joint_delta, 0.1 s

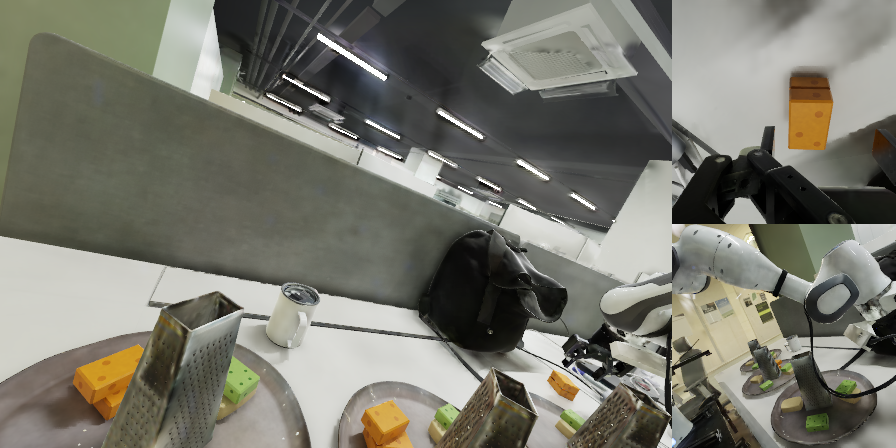R joints -39 54 -2 -82 3 155 -5, 603 -533 95, 25 -23 -94, 63 78 -3, 75. Camera 312 513 346, 88 -45 -16, -37 -86 36

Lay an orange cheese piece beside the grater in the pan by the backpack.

R478557522582508484475499
